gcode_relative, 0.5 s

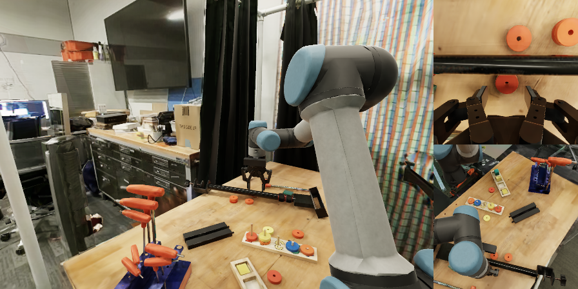R 586 -294 39, 0 0 -100, 89 46 0, 52. Camera 84 462 465, 68 -69 -24, -71 -70 -2

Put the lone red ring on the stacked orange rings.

G91 G1 X0.4 Y-0.1 Z-1.8 A0.0 B0.0 C0.0 S52.0
